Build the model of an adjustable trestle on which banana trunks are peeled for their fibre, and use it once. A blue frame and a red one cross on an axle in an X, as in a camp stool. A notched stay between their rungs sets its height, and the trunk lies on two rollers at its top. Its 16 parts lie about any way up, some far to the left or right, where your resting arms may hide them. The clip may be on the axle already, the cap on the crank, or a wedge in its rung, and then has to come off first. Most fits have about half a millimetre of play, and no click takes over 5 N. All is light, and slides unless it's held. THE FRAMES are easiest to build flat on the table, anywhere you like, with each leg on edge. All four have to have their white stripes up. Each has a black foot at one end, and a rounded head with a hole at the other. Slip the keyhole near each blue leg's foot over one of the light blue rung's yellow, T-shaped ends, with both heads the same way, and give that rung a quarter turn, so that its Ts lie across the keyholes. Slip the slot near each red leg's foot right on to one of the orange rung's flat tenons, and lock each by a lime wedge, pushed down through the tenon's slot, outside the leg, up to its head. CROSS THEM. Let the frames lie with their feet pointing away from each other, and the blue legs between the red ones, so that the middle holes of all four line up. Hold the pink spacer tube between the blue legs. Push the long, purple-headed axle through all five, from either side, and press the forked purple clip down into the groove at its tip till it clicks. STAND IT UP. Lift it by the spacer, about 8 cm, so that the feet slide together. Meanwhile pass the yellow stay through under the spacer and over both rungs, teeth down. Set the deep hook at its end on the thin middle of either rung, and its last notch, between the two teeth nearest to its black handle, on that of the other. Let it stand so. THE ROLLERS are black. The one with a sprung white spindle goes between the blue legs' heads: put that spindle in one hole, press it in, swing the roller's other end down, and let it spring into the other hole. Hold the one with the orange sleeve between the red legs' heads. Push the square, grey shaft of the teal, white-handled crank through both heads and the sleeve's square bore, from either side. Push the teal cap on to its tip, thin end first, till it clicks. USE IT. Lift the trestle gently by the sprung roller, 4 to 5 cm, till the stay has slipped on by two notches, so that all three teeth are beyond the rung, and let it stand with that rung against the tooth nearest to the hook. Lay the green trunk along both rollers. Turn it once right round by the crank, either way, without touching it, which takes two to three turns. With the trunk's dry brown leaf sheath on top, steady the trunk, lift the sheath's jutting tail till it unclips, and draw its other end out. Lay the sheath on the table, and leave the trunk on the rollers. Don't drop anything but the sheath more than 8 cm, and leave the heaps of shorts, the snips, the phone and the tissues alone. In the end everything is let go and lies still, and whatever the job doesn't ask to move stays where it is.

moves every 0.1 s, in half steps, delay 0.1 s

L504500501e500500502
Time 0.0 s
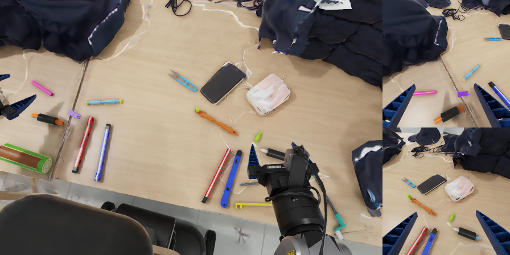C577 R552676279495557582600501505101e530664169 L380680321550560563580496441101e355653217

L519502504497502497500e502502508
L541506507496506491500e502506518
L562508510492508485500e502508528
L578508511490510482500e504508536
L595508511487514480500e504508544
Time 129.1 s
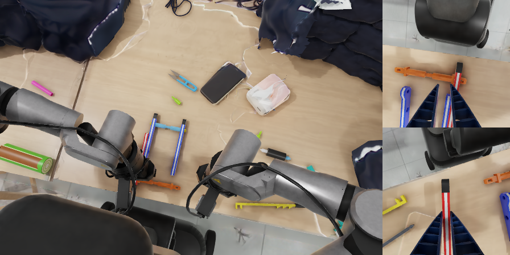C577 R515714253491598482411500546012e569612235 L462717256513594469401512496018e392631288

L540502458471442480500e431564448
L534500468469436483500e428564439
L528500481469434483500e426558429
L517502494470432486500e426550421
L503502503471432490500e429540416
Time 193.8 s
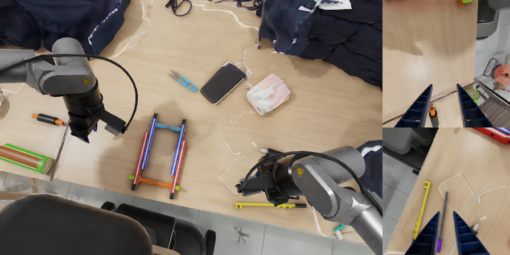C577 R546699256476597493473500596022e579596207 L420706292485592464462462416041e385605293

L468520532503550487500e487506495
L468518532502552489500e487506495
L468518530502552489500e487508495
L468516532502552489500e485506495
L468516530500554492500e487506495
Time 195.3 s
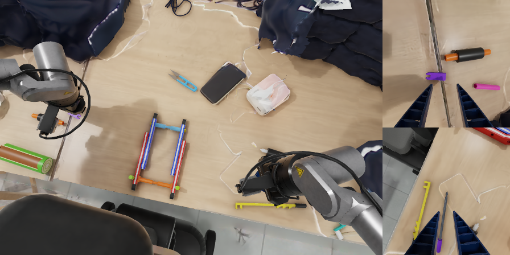C577 R546699256476597493473500596022e579596207 L395716317467594496413471540041e376608289

L469504526493548504500e486504493
L469504526493548506500e486504493
L470504523494548508500e488504494
L474504520494548508500e490504494
L473504518492546508500e488502494
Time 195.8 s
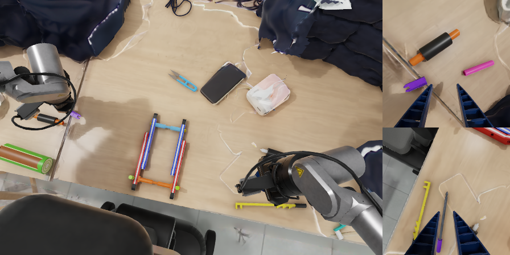C577 R546699256476597493473500596022e579596207 L388717323462592505439470573041e373609288

L473504517490544509500e490504494
L472502519490542511500e490504494
L473500518492542510500e490504494
L475500518492540510500e490502494
L476500514490538511500e490502494
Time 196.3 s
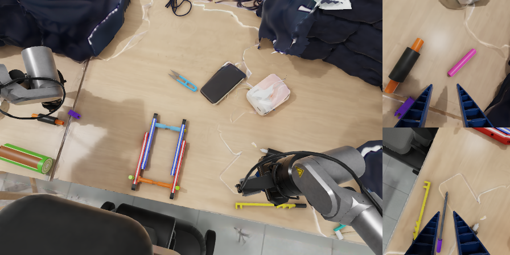C577 R546699256476597493473500596022e579596207 L381717328457589515481474595041e371610286

L476500514490536511500e490504494
L477498516493536512500e490502494
L479498515493534512500e493502496
L482500510490532511500e493502496
L481500508490530511500e493502496
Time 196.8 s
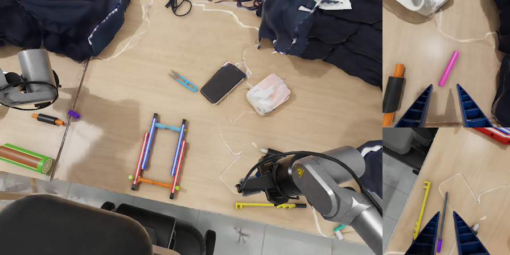C577 R546699256476597493473500596022e579596207 L376716332454586522512481598041e369611285

L480500511492528510500e493502496
L482500510492526510500e493502496
L483498508492524510500e495502495
L485498508494522510500e495502495
L487498507494520508500e495502497
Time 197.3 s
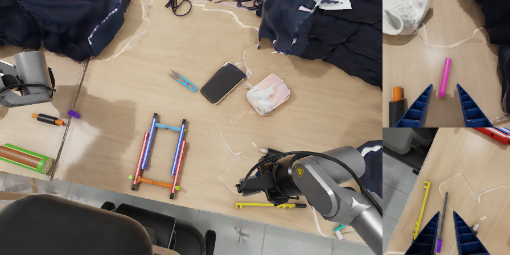C577 R546699256476597493473500596022e579596207 L371716335452583527537491592041e368611284

L489500505494518508500e495502497
L491498506496516507500e495502497
L493498504495514505500e497500497
L493500504497510505500e498500499
L495500503497508503500e498500499
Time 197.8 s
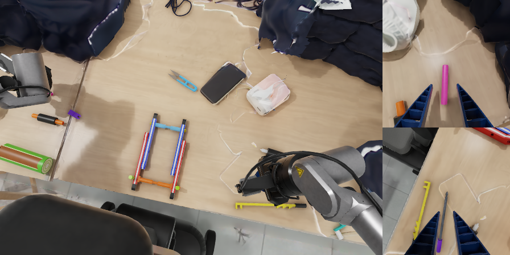C577 R546699256476597493473500596022e579596207 L368715336450581531551498586041e367611284

L498502500497508503500e498500499
L498502500e498500499
Le498500499
hold
hold
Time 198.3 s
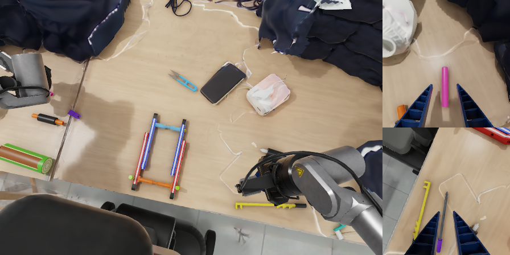C577 R546699256476597493473500596022e579596207 L368715337450581532554500584041e367612284

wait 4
L502512500500500500490
L502524500500500500490
L504532499500500500495
L505534497
L505528497
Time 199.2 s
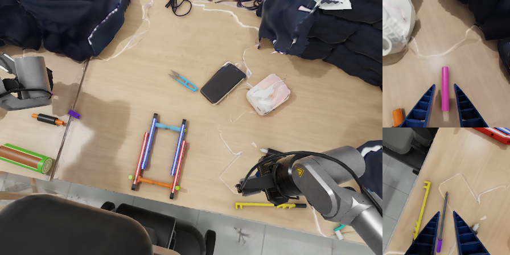C577 R546699256476597493473500596022e579596207 L367720337450580532554500584032e368614284

L506530499
L506532499
L505534497
L505524497
L506512499500500500468
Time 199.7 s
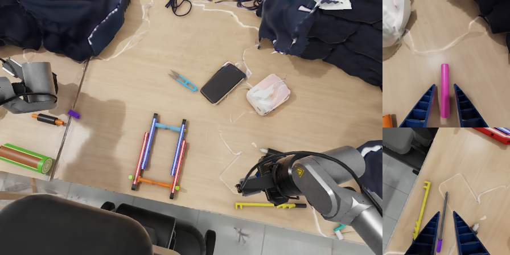C577 R546699256476597493473500596022e579596207 L367726337450580532554500584032e370618284

L506504499500500500468
L506504499500502498483
L506504499500502498487
L505504497498500500487
L503504497498500500487
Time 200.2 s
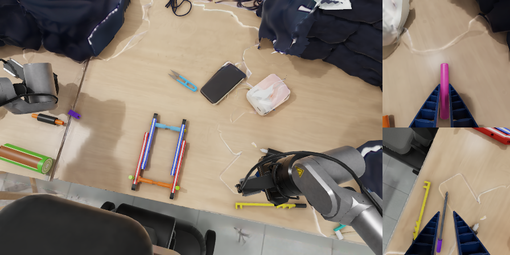C577 R546699256476597493473500596022e579596207 L367726337450580532554500584013e369617284

L505458497
L506414499
L498384511
L500384508
L502432508
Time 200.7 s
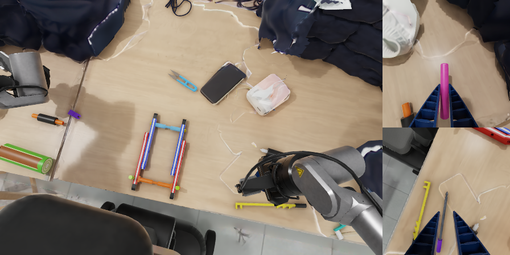C577 R546699256476597493473500596022e579596207 L368707336450581531554502584013e365609283

L502476508
hold
L499496502
L499496502
L499496502
L499496502
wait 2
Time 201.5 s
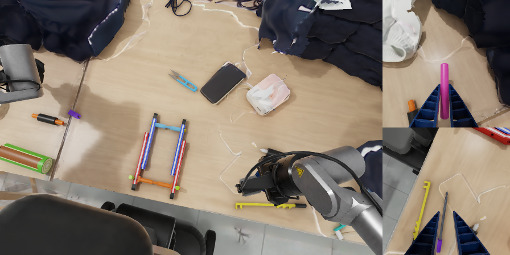C577 R546699256476597493473500596022e579596207 L368704337450581531554501584013e364605282

hold
L502500500501498498490e498500499
L508500498503496495490e498500499
L517504492504490491490e500502500
L528506489505484487490e500502500
L536506488507480484490e500504502
L545506483508476482490e502504501
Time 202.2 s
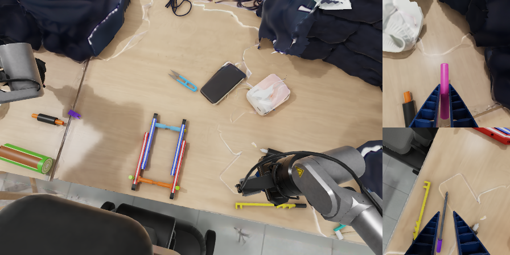C577 R546699256476597493473500596022e579596207 L373704335454583530543492590013e363605281

L555508479509474477490e502506501
L562506477509470475490e502508501
L566504474508466473490e503508503
L572504473508466472490e505508503
L573502471506464472490e505508503
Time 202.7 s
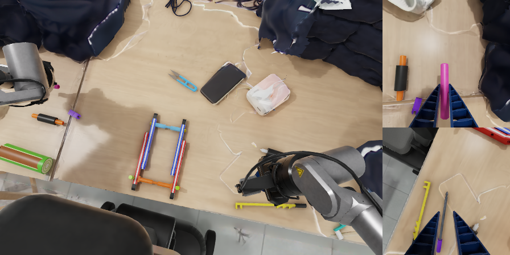C577 R546699256476597493473500596022e579596207 L387704330465590525510477597013e363606282

L573498469506460472490e505510503
L574496466504458472490e505510503
L572494465502460473490e505510503
L572490465502458473490e502508501
L568488464500458473490e502508501
